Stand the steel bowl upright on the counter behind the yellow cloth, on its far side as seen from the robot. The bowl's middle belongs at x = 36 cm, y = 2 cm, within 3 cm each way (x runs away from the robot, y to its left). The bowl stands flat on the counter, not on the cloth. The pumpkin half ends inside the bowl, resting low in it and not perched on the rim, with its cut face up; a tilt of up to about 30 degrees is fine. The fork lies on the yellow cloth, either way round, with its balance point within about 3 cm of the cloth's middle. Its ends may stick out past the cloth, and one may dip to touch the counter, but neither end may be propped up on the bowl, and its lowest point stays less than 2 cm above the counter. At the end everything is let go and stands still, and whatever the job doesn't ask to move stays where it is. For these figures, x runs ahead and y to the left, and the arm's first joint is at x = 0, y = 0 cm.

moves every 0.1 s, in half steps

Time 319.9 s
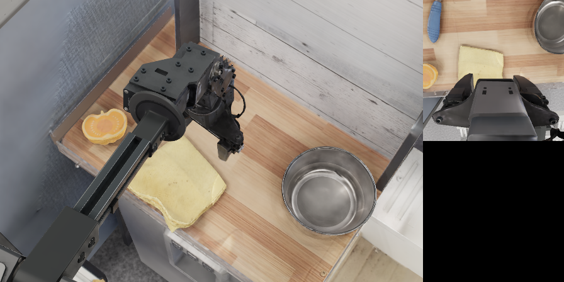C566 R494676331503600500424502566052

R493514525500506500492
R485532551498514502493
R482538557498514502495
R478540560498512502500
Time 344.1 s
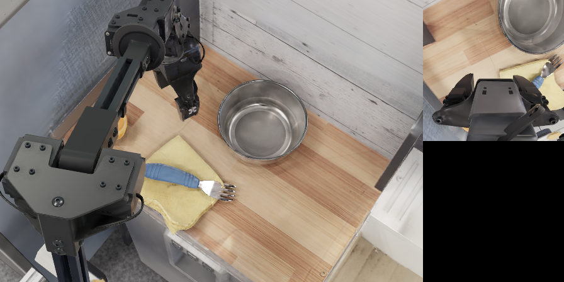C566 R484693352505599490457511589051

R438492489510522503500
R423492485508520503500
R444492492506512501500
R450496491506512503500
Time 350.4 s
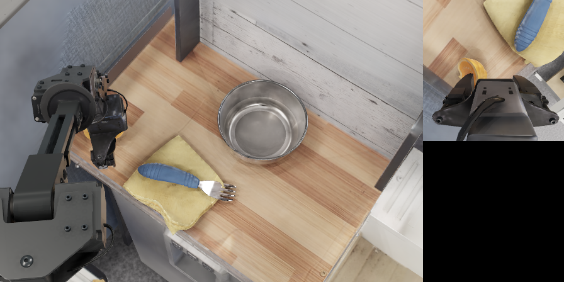C566 R461701341499600501488499599051

R502506484
R502506486
R502506484
R501506482
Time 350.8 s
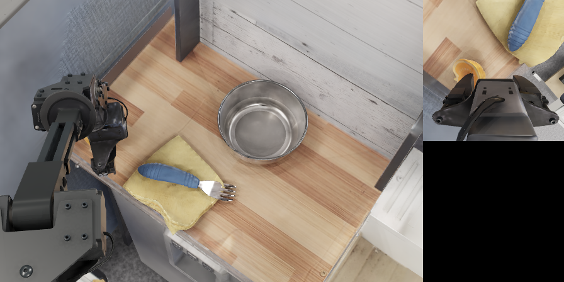C566 R461701338499600500488499599051

R502504486
R502504486
R502506486
R504506485
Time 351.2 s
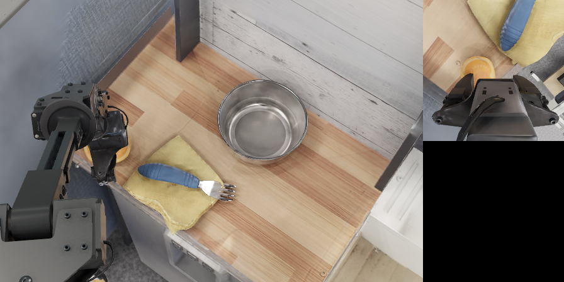C566 R461702336499600500488500599051

R504504485
R504504483
R504504487
R503504492
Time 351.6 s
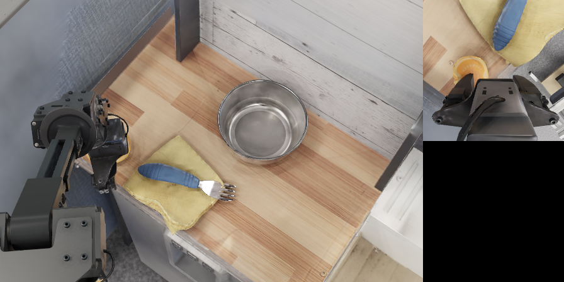C566 R461702334499600500487500599051

R501504496
R504504497
R502502498
R502502498
hold
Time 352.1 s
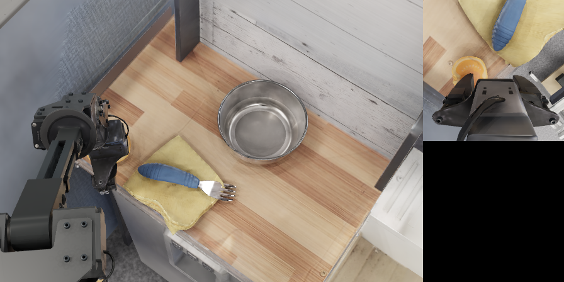C566 R461702333499600500487499599051

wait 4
R501498504
R499496510
R498494512
R498496514
R499496518
R498498512
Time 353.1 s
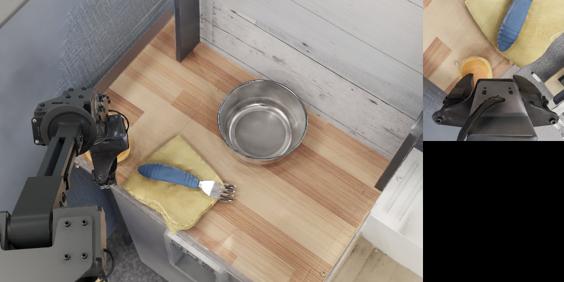C566 R461702335499600502488498599051

R499502510
R498500514
R500498512
R498500512
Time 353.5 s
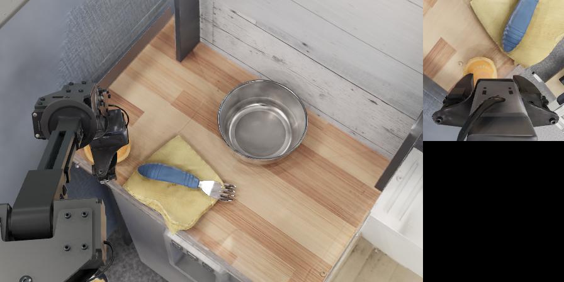C566 R461702337499600502488498599051

R498500514
R498500512
R497500506
hold
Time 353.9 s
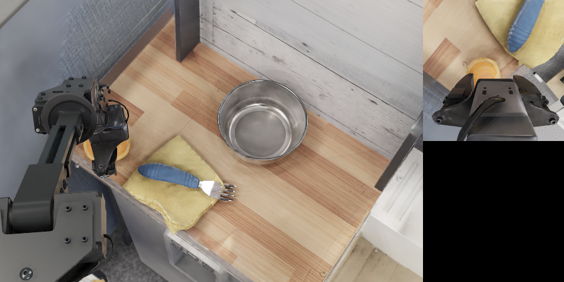C566 R461702338499600502488498599051

hold
hold
hold
hold
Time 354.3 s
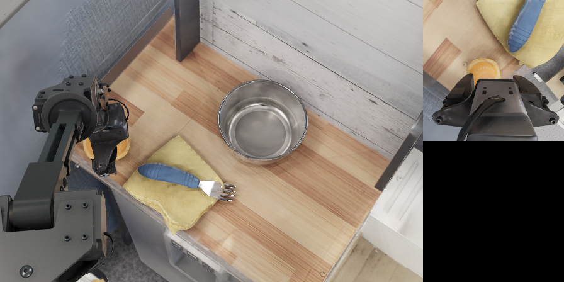C566 R461702339499600501488499599051

hold
hold
R501502504
R501506508
R499506510
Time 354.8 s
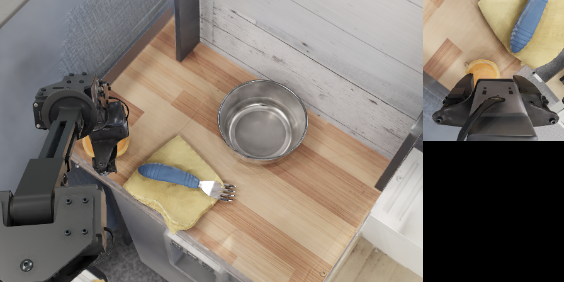C566 R461702339499600501488499599051

R499504510
R500502512
R500504512
R501502508
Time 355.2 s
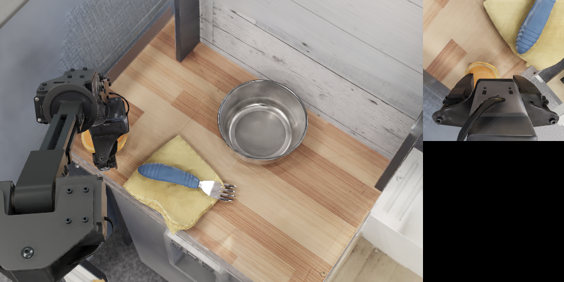C566 R461703341499600500487500599051

R501500504
hold
hold
R497494508
R496488513
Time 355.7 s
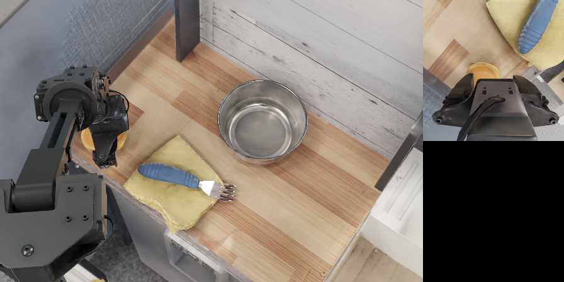C566 R461702342499600501487499599051

R494488517
R492492517
R495496511
R497504505
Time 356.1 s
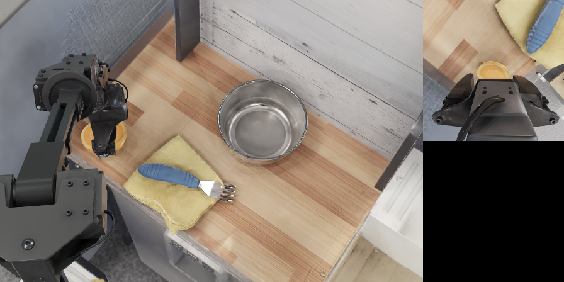C566 R461701345499600501488499599051

R496510503
R496512503
R496512501
R496512503
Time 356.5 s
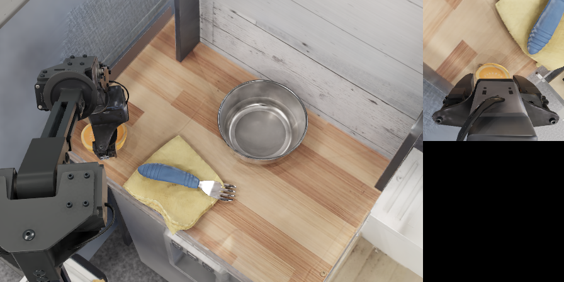C566 R461703345499600500488500599051

R496514499
R496510499
R498504498
R496502499
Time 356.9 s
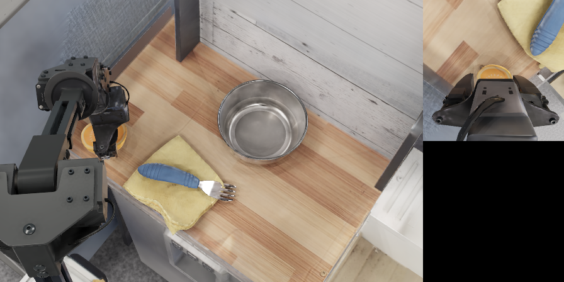C566 R461704346499600501488499599051

R496502499
hold
hold
hold
hold
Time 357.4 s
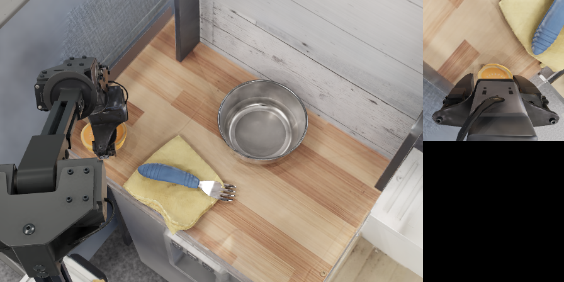C566 R460704346499600501488499599051

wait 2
R500504500
R500510500
R500514498
R501514496
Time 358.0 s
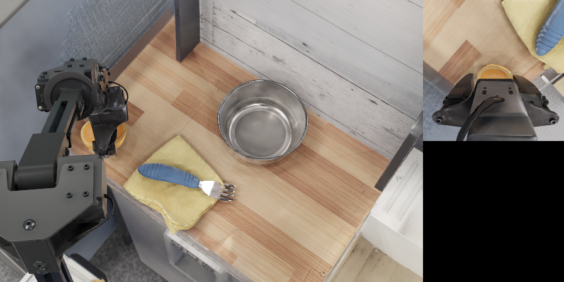C566 R460705347499600502488497599051

R501510494
R499506496
R501504496
R501502496
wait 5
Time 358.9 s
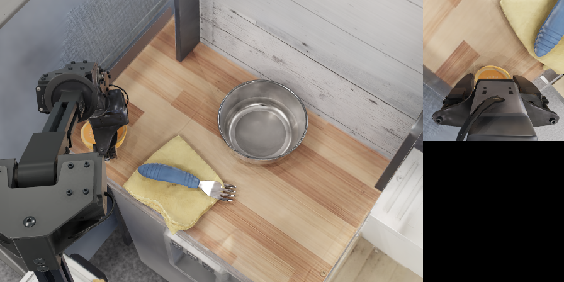C566 R460706346499600502488498599051

hold
R500500500498502500479
R500500500498502500479
R500500502500500500486
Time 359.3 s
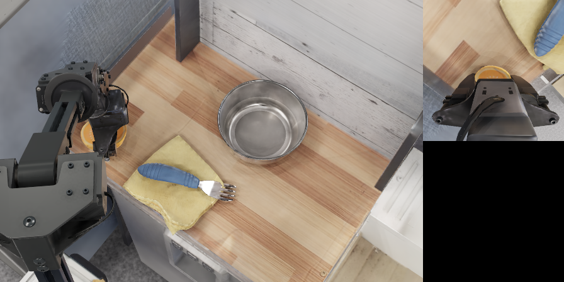C566 R460706346499600502488498599043

R500498502500500500487
R500500500500502500488
R500500500500500500488
R501468508
R500434512
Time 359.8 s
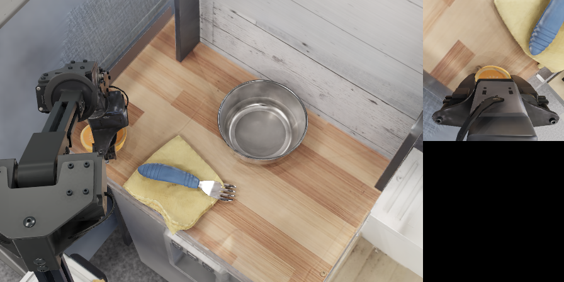C566 R460705345499600497488503599043

R522418511
R543406516506500499490
R564438509
R578470507506502499490
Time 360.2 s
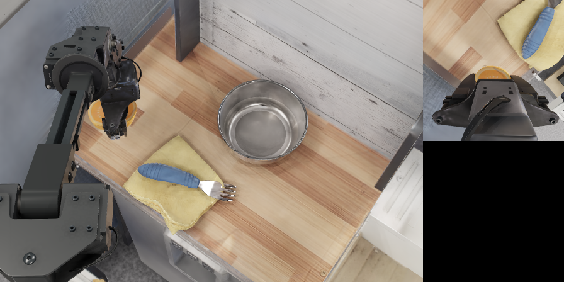C566 R467692347498600498487501599043

R579486501
R579486503
R579490503
R579492501
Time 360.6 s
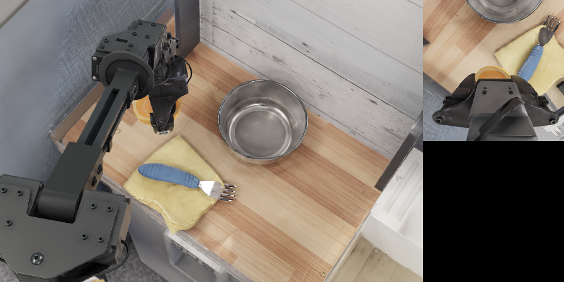C566 R481689347498600501487499599043

R579494499
R581492501
R579494501
R579494499
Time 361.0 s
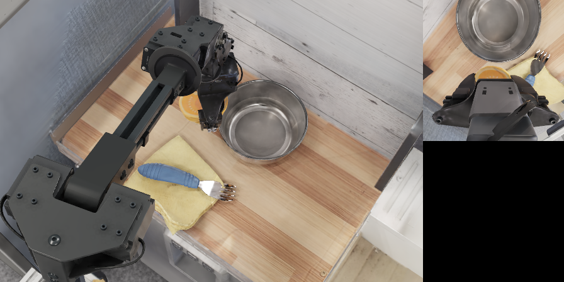C566 R496689348498600501487499599043

R574494498
R566494499
R552496499
R536508499
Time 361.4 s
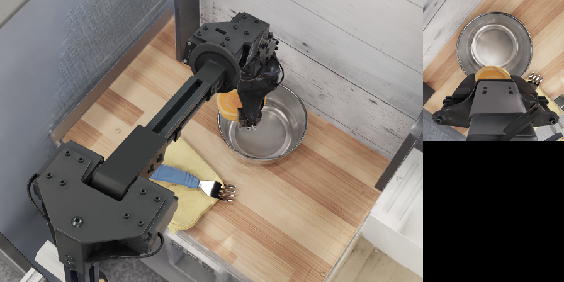C566 R506689348498600501488499599043

R528516496
R522516499
R520512501
R518510501
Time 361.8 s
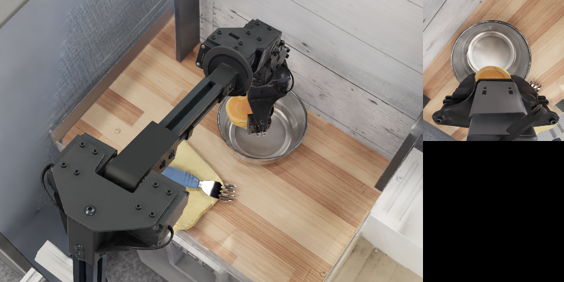C566 R509692347498600499488501599043

R518508499
R518508499
R518508501
R516506502
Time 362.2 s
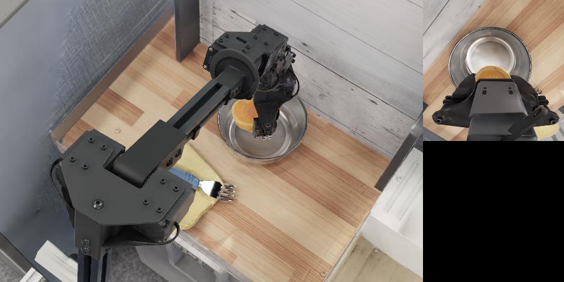C566 R511694347498600499488501599043

R514502500
R510498501
R510496501
R508496501
R508496501
R508496501
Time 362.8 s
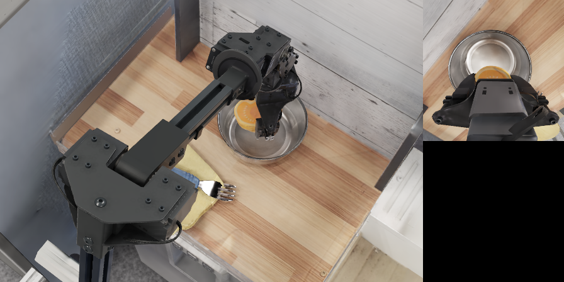C566 R512695347498600499488500599043

R506498501
R504498499
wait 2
R500506500
R502510500
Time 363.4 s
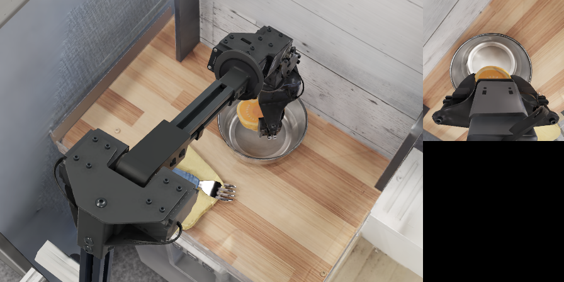C566 R512695348499600501488499599043

R500512498
R498516498
R498518498
R497516496
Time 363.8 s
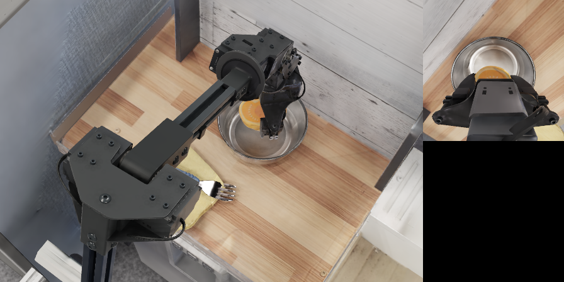C566 R513696348500600502488498599043

R497516496
R497518496
R497516494
R495518493
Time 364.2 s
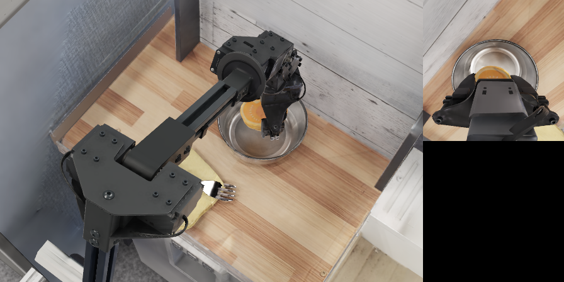C566 R514698349501600503488497599043

R497520494
R495518495
R495520493
R495520493
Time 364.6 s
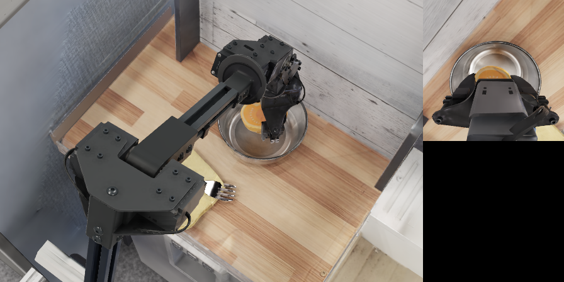C566 R514700349501600503488497599043

R495518493
R495518495
R495520495
R495518493
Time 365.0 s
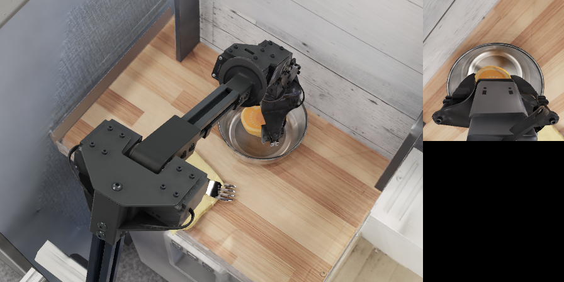C566 R514703349501600502488498599043

R495518493
R495520495
R495518493
R495512493
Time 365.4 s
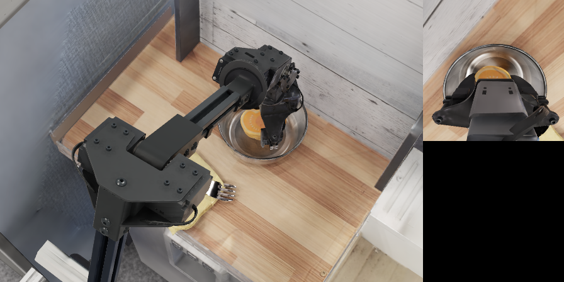C566 R514705349501600502488498599043

R495508493
R495506495
R495506495
R497506494
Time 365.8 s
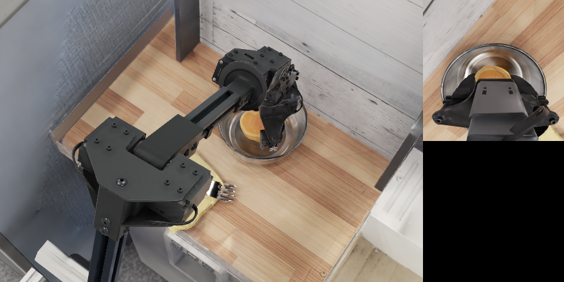C566 R514706348500600502488498599043

R499502496
hold
R500502498500502500514
R500500498500500500509
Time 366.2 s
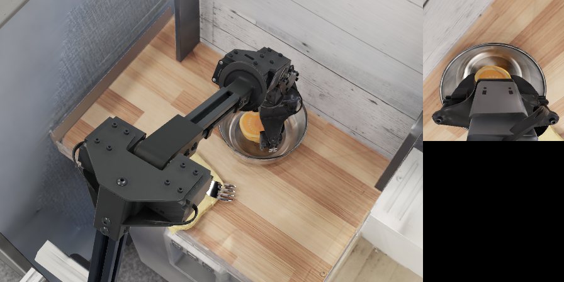C566 R514706348500600501488499599047

R500502498500500500507
R500500502
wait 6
R503486504
R503472508
R503454506
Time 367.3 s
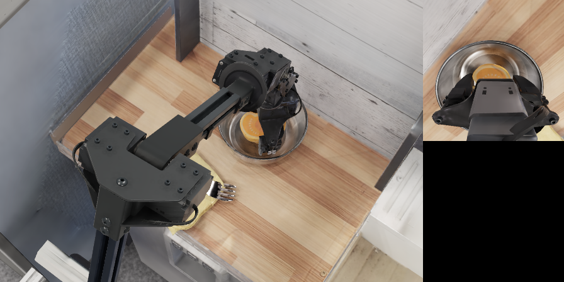C566 R513705347498600499488501599051

R503442506
R498412498
R490390489
R470398462
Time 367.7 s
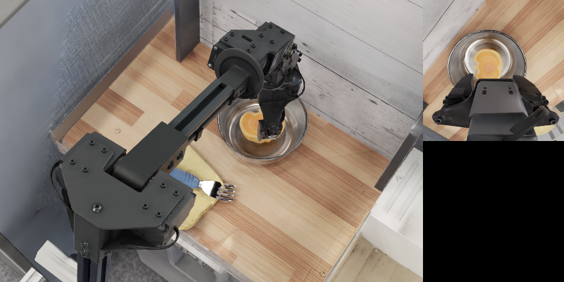C566 R511689346498600500488500599051

R453416440
R465452454
R486484484
R496496499
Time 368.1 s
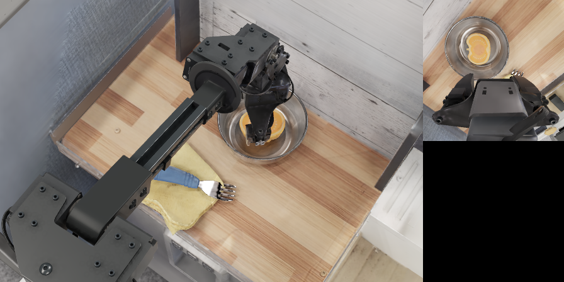C566 R507680339500600503488497599051

R496498499
hold
R497500496
hold
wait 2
